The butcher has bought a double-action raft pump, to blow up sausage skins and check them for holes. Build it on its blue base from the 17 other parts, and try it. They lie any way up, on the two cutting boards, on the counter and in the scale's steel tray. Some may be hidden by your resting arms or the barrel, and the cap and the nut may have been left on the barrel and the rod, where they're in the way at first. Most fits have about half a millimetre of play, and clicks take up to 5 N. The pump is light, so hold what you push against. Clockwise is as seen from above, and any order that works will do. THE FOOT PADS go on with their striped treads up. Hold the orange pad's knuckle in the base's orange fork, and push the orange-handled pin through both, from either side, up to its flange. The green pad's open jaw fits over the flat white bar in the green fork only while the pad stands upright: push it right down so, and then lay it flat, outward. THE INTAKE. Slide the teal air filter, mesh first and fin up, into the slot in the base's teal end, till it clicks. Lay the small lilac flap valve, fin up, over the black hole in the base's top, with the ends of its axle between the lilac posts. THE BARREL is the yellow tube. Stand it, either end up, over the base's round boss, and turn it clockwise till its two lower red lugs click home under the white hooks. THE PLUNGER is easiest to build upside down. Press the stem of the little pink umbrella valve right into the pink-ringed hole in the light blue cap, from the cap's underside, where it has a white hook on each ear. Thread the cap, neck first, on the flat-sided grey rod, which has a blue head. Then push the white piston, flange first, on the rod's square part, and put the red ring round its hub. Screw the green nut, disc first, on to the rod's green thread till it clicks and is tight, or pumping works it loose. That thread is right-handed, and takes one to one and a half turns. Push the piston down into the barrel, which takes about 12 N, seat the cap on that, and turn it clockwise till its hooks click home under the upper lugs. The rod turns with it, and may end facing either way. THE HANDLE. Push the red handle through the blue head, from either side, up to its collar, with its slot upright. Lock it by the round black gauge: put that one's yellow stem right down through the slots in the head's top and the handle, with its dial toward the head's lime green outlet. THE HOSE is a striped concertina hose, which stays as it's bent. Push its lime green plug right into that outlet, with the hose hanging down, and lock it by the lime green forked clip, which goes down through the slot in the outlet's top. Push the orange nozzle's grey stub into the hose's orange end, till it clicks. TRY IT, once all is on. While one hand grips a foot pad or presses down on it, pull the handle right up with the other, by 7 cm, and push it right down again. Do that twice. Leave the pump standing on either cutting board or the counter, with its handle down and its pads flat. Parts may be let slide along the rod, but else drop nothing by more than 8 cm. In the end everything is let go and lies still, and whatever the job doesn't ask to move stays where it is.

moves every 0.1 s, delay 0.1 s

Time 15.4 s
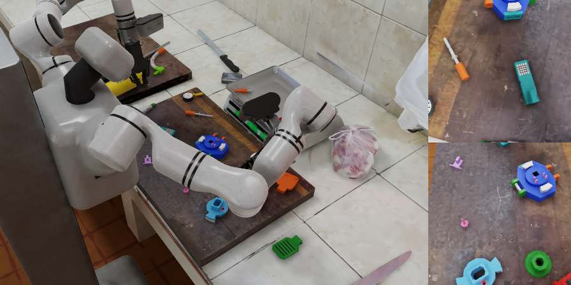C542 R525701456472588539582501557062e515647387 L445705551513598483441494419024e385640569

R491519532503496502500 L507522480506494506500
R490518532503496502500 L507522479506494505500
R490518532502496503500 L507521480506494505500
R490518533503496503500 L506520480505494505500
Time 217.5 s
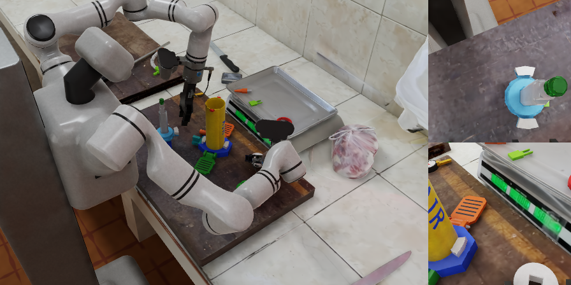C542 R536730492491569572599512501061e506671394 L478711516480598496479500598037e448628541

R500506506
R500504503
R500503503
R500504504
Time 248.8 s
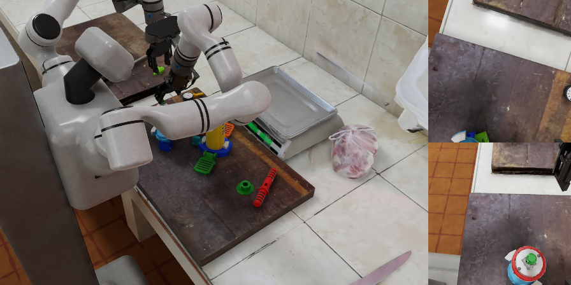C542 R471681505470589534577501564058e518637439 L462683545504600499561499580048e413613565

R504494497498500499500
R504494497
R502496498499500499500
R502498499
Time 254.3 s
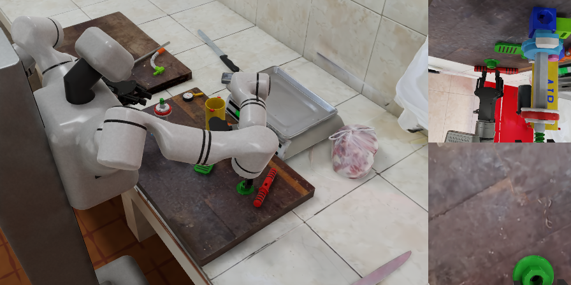C542 R524729469501600502487499599042e520651416 L454690513590526465533510594030e347673500

R498510500 L497525508501500504500
R499508500 L506531506503501500500
R500508500 L509531505503500499500e518519497
R500505500 L516523499503500496500e521519491
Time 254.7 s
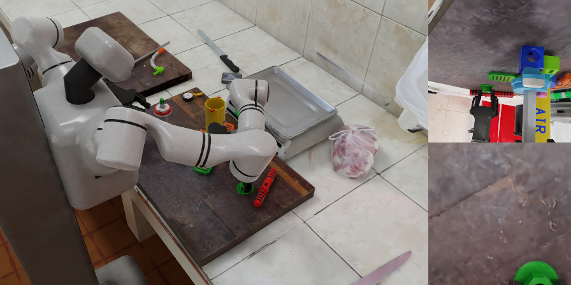C542 R524733469501600502487498599042e520653415 L452701516588531465533510594030e347674502

L520516493503500494500
L519512493503500494500
L512507497502500496500
L511504498
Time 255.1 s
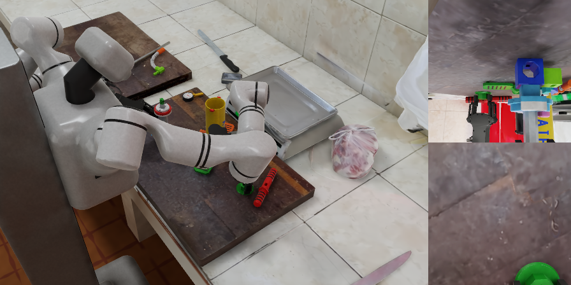C542 R524734469501600502487499599042e519654415 L459709515590527466534502594030e355680498

L512504497
L511503497501500499500e499499504
L509502498e496498505
L504502500
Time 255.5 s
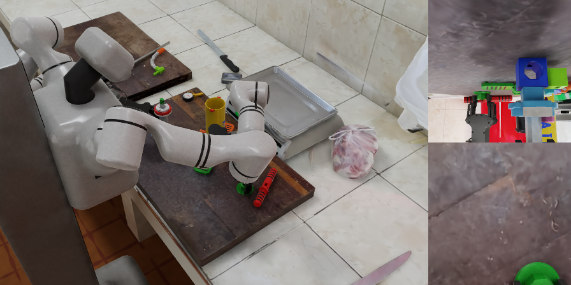C542 R524734469501600502487499599042e519654415 L463711513591526467534501594030e356682498

L505502499
L506502498
L507501498
L507501498e496498506
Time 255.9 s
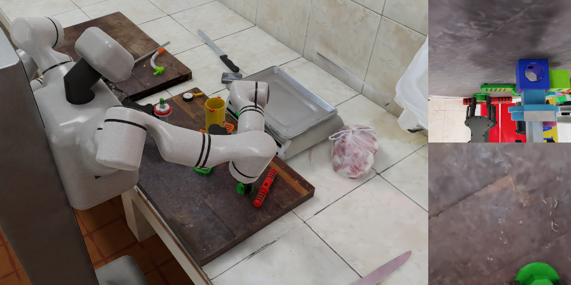C542 R524734469501600502487498599042e519654415 L465712513590527467534501594030e356682499

R500500500500500500471 L505500499500500499475e495497506
R500500500500500500471 L500500501501500499475
R500500500500500500482 L499500501500500500486
R500500500500500500486 L500500500500500500491
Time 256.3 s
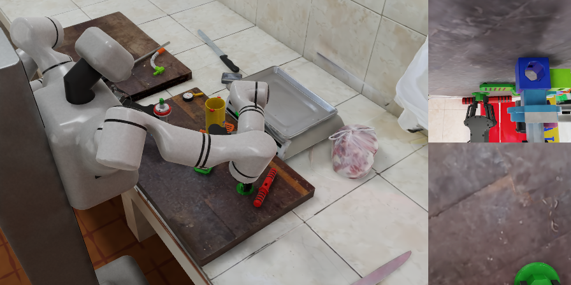C542 R524734469501600502487498599028e519653415 L466712512591526467534500594016e356681500

R500500500500500500486 L500500500500500500491
R500500500500500500486 L500500500500500500491
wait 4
R498483502500498500490
R496467504500497500490
R486461513500490499490
R476465518499484499490
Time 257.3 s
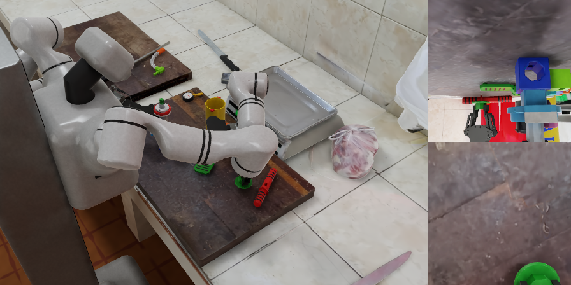C542 R523728470500600502485498599028e520651416 L466712512591526467534500594016e355681500

R469469524500482500490
R469472524500481500490
R481484515500465500490
R494494506500450499490
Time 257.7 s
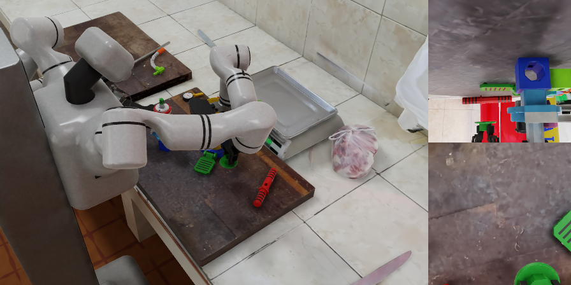C542 R511715479500600501454499589028e521644427 L466712512591526467534500594016e355681500

R501499499500448499490
R501499500500448499490e500500501
R501499500500448499490e499501502
R500499501500448500490
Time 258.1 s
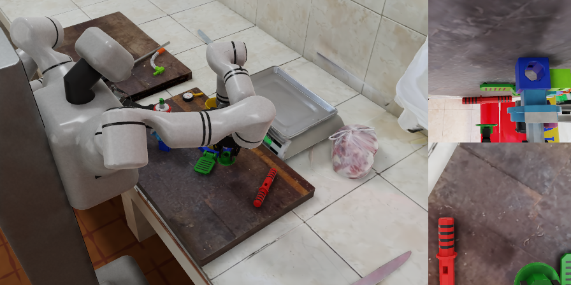C542 R511714479501600501404500529028e520642429 L466712512591526467534500594016e355681500

R500499500499448500490
R501499500500448499490
R501499500500448499490
R501499500500448499490
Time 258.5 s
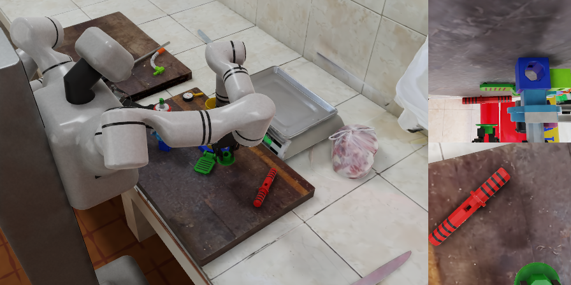C542 R510714479500600501413501450028e521641429 L466712512591526467534500594016e355681500

R501499501500448499490
R501499500500447499490
R501499500500447499490e500501500
R501499500500448500490e500502500
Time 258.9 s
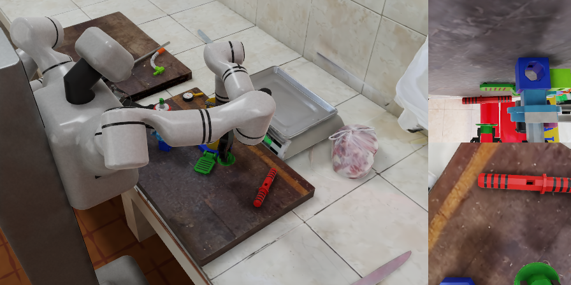C542 R511714479501600501476501403028e521639429 L466712512591526467534500594016e355681500

R500500500499448500490
R500500500499448499490
R501499500500448499490
R501499500500448500490
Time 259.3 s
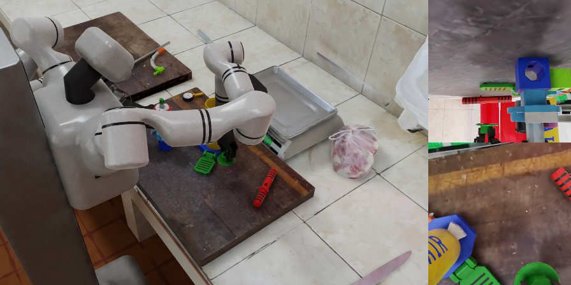C542 R510714479500600501554500416028e521639428 L466712512591526467534500594016e355681500

R501499500500448500490
R501499500500448499490
R501499500500448499490
R500499500500448499490e500503499
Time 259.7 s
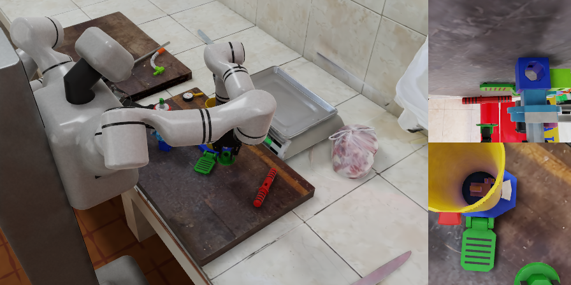C542 R510714479500600501598500481028e521638428 L466712512591526467534500594016e355681500

R488489509500464500490e497498513
R474480517499479500490
R467473525500481500490
R468473525500481500490
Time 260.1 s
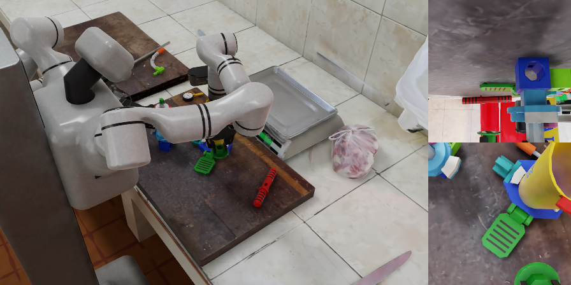C542 R504709484500600501596499530028e520636434 L466712512591526467534500594016e355681500

R469473524500482500490
R468474523500482500490
R467474523500481500490
R467474524499481500490
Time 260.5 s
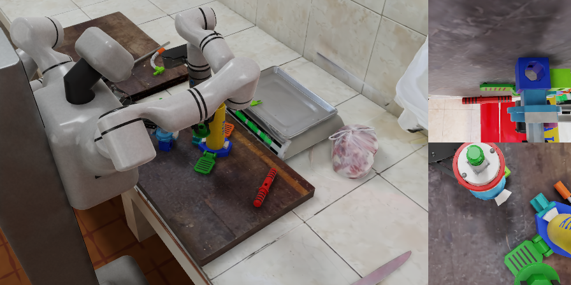C542 R492699493500600501584500554028e513629447 L466712512591526467534500594016e355681500

R468473524499482500490
R467473523500482500490
R467474522500482500490
R468474522500482500490
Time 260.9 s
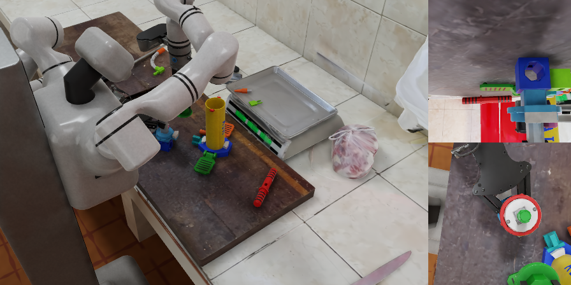C542 R479688503500600500567500574028e503621458 L466712512591526467534500594016e355681500

R472478519500485500490
R476481516500488500490
R487490508499494500490
R495496503
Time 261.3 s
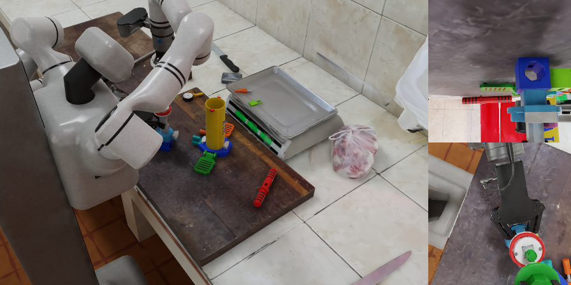C542 R469680510500600500551500586028e492615466 L466712512591526467534500594016e355681500

hold
hold
hold
hold
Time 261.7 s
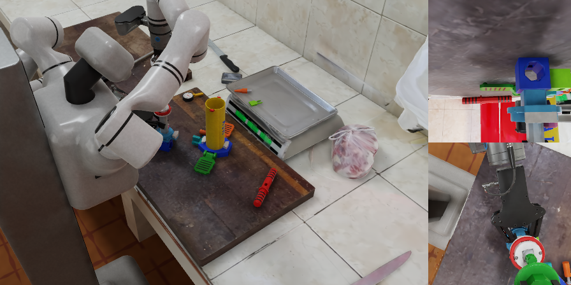C542 R468680511500600499550501586028e490614467 L466712512591526467534500594016e355681500

R494502503499501499509
R488505506499503497500
R487508505499503498500
R491509504499501499500
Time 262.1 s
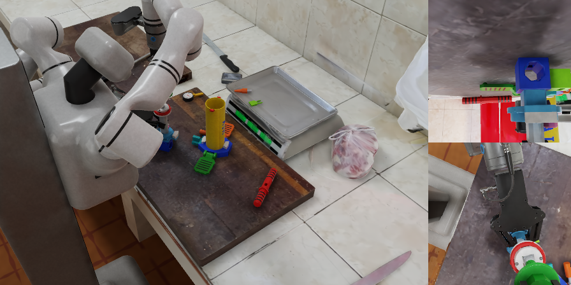C542 R466681512502600498553501585028e487614468 L466712512591526467534500594016e355681500

R497509502
R498508501
R500505500499478500500
R500502500499455501500
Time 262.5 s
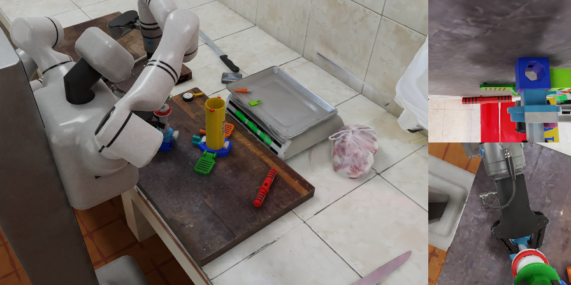C542 R464684513503600497547501588028e485616470 L466712512591526467534500594016e355681500

R499500500499450501500
R500500500499450501500
R500504500499472501500
R499507500500494501500
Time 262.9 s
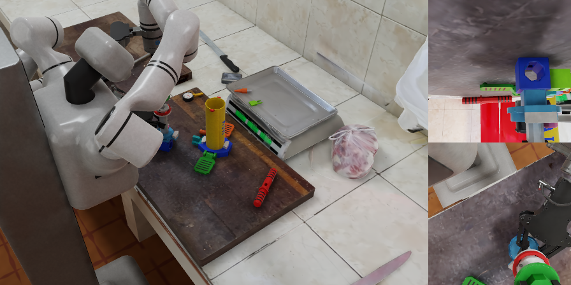C542 R465685513503600498481503598028e485616470 L466712512591526467534500594016e355681500

R499509500501500500500
R500510500
R500510500501499500500
R500509500
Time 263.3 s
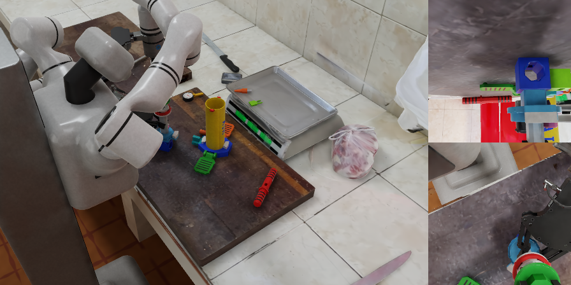C542 R464688513503600499478502598028e487618470 L466712512591526467534500594016e355681500

R500505500
R500503499501500500500e504498498
R500503500e505499497
R500501500502521500500
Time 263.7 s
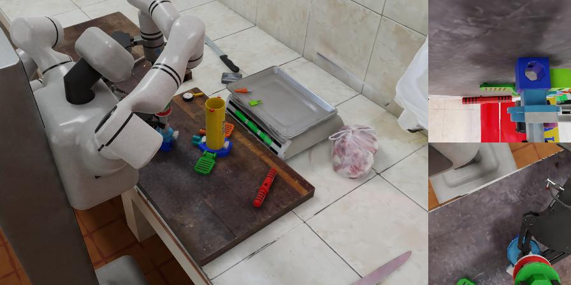C542 R464690513504600500478501598028e488619469 L466712512591526467534500594016e355681500

R500501500502541500500
R500500500502546500500
R500500500501546501500
R500500500502546501500
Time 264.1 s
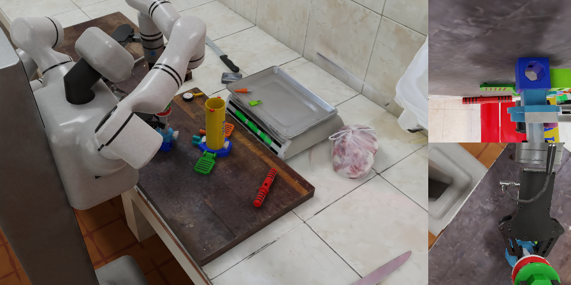C542 R464691513504600500535498594028e489619469 L466712512591526467534500594016e355681500

R500499500502547500500
R500499500502546500500
R500499500501546500500e499505502
R500500500498533501500e495505504
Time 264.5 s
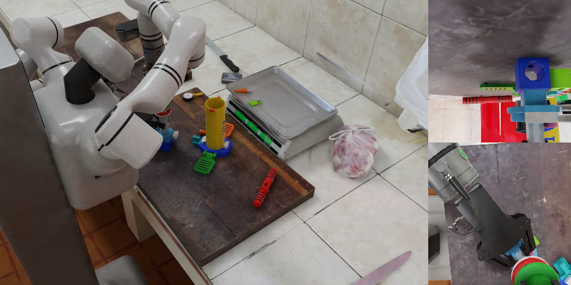C542 R464691513504600500588497547028e489619469 L466712512591525467534501594016e355681500

R500503499495521503500
R499501499497531502500
R499500499499544499500
R500500500500546498500
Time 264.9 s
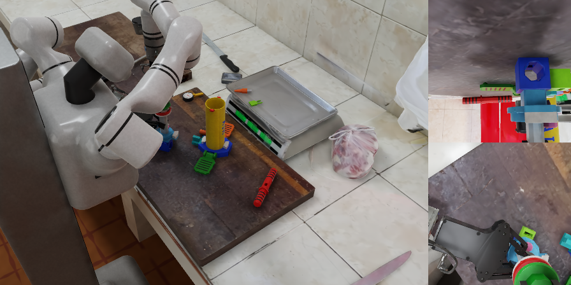C542 R464691513501600496600499500028e486620470 L466712512591526467534500594016e355681500

R500500500500546498500
R500500500500546498500
R500500500501546498500
R500499499501547498500
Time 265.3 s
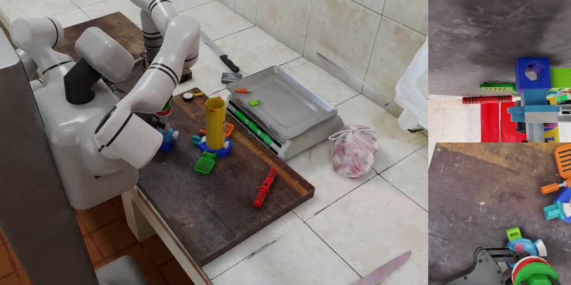C542 R464691513501600496575497434028e486620470 L466712512591526467534500594016e355681500

R500499500500546498500
R499500500501533502500
R499502500503522505500
R500501500502531503500
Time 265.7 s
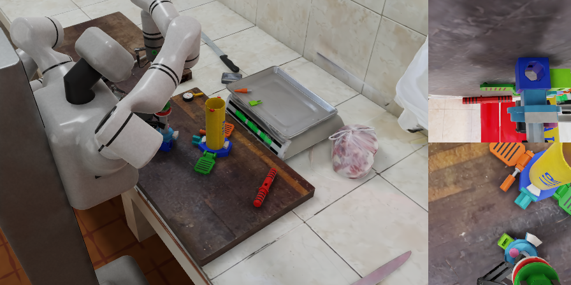C542 R464692513499600497527498404028e486620470 L466712512591526467534500594016e355681500

R500500500499543501500
R500500500498546500500
R500500500498546500500
R500499500499546499500
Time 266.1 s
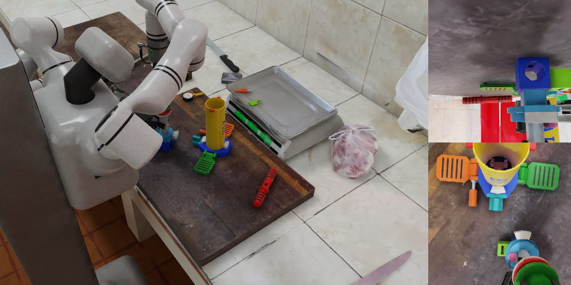C542 R464692513496600498465497406028e489621469 L466712512591526467534500594016e355681500

R500499500499546499500
R500499500498546500500e500505501
R500499500498546500500e500506501
R500501500501534499500
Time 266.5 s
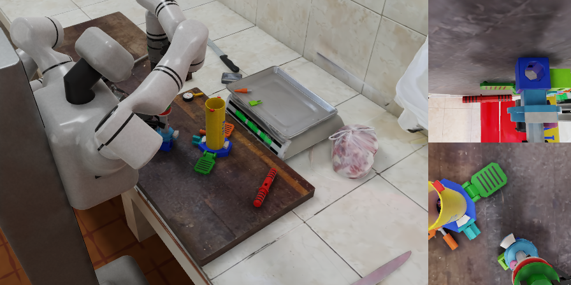C542 R464692513496600499417496444028e489622469 L467712512591525467534501594016e355681500

R500502500505522497500
R500501500504510498500
hold
hold
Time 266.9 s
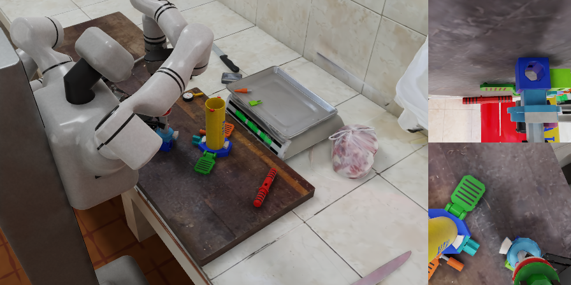C542 R464692513499600503402500478028e491623468 L466712512591526467534500594016e355681500

hold
R500500500500521501490
R500500500500541501490
R500499500499547502490
R500499500499547502490
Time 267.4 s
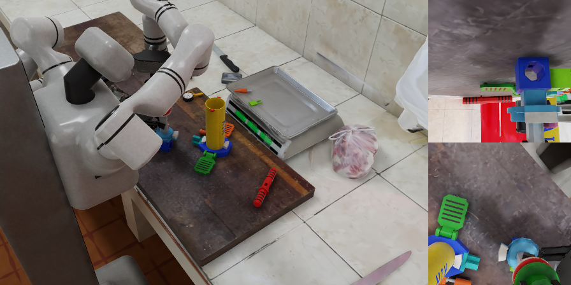C542 R464692513499600503402499519028e492623468 L466712512591526467534500594016e355681500

R500499500500547502490
R500499500500547501490
R500500500499534499490
R501501500498522496490
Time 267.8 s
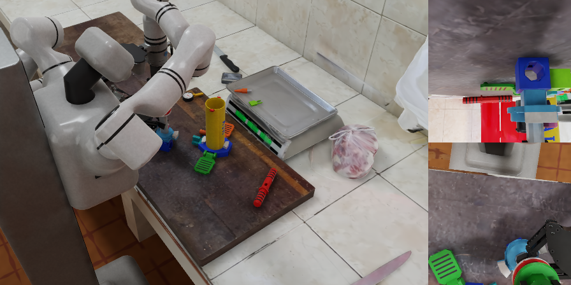C542 R464692513499600503436497577028e492624468 L466712512591526467534500594016e355681500

R500501500499532497490
R500500500501544499490
R500500500501546501490
R500499500501546501490
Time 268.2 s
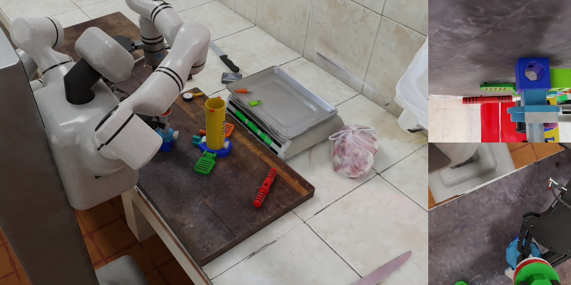C542 R464693513503600501485499599028e490623469 L466712512591526467534500594016e355681500

R500499500502548501490
R500500501502548501486 L500500501500500500490
R499501501499535500486e493504504 L500500501500500500489
R500501501496523500493e487502507 L500500501500500500489
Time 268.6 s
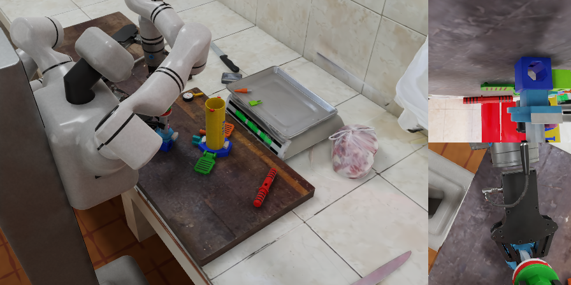C542 R464693512503600501550498586030e490623469 L466712512591526466535500594017e355681500

R500501500497532500493
R499501500500545499493
R499500500501547499486
R500500500501547499486
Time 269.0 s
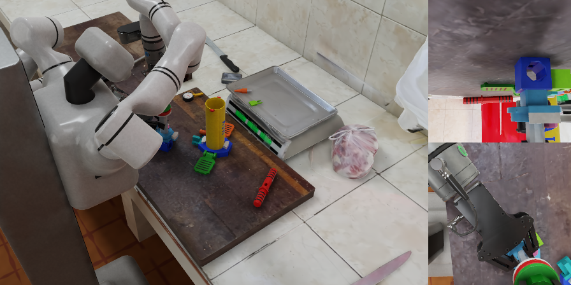C542 R464693513502600497588499547030e487624470 L466712512591526466535500594017e355681500

R500500500501548498493
R500500500501548498493
R500501500500534501486
R500502500499522504486
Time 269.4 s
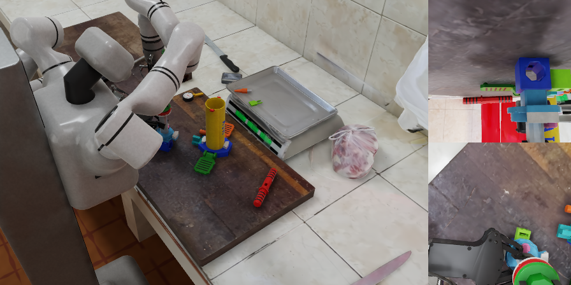C542 R464693513503600497599497485030e486624471 L466712512591526466535500594016e355681500

R500502500499512503493
R500501500499504501493
R500501500500501501493
hold
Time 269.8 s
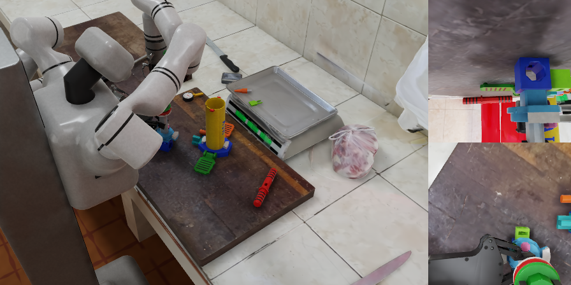C542 R464693513499600496595500467030e487625471 L466712512591526466535500594016e355681500

hold
hold
hold
R500501500500500500514
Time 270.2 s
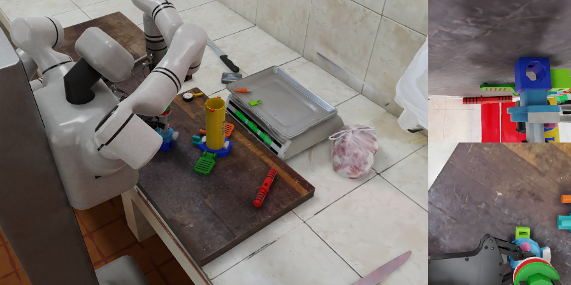C542 R464693513498600496594500467030e487625470 L466712512591526466535500594016e355681500

R500501500500500500507
hold
hold
hold
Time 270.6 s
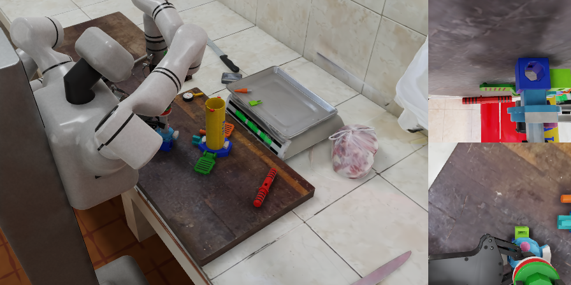C542 R464693513498600496594500467037e487624470 L466712512591526467534500594016e355681500

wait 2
R500487500
R500476500
R500473501
R499480496
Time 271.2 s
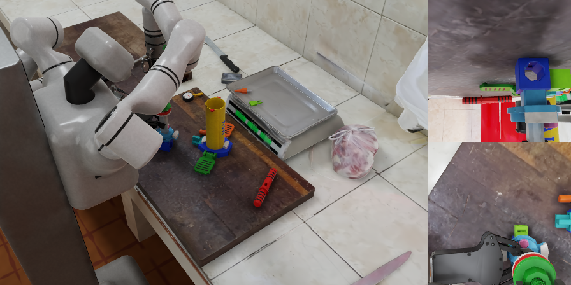C542 R464688513498600496595500467037e486622470 L466712512591526467534500594016e355681501

R498485493
R498488493 Le494496504
R498489495e501487496 Le494495505
R499491496e501487496
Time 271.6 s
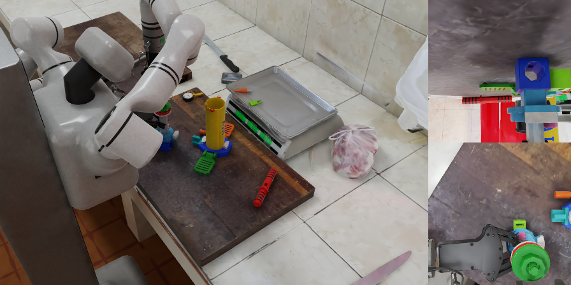C542 R463683510498600496594500467037e486618470 L466712512591526467534500594016e355681501

R499491497
R499493497
R499493496
R499493496
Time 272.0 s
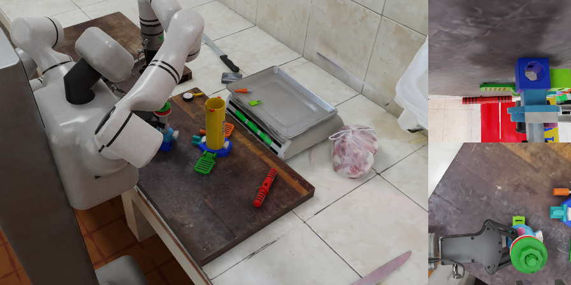C542 R463680509498600496594500467037e487615468 L466712512591526467534500594016e354680502

R499495498
R500498499e499492498
R500499500e499493498
R500497501
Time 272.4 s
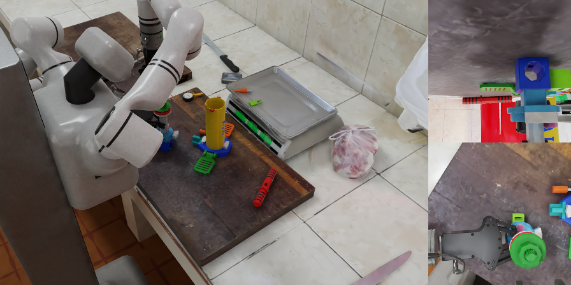C542 R463679508498600496594500467037e487613468 L466712512591526467534500594016e354680502

R499498500
hold
hold
hold
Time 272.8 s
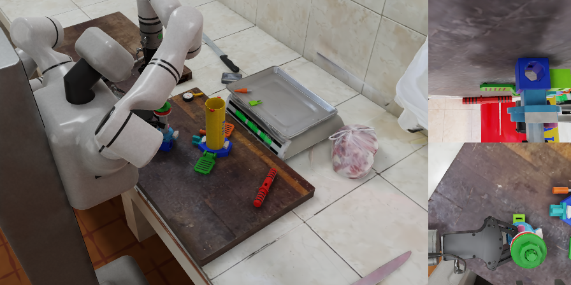C542 R463678508498600496594501467037e488613467 L466712512591526467534500594016e354680502

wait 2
R513500493
R527500487
R523500490
R522500489
R527500486
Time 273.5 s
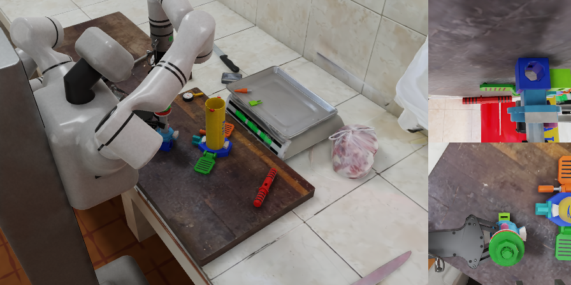C542 R470678504498600496595500467037e494613463 L466712512591526467534500594016e354680502

R531500485e523494479
R531500485e522493478
R532499484
R531500484
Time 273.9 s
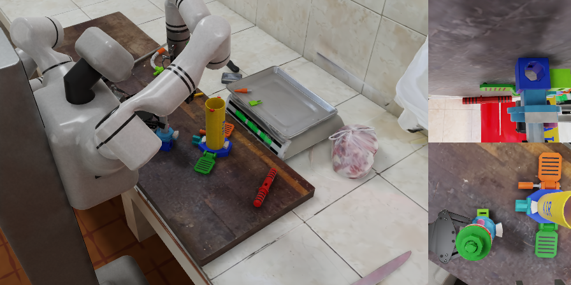C542 R482678498498600496595500468037e503612456 L466712512591526467534500594016e354680502

R530500484
R530499485
R528500486e512494479
R518500491e507492485
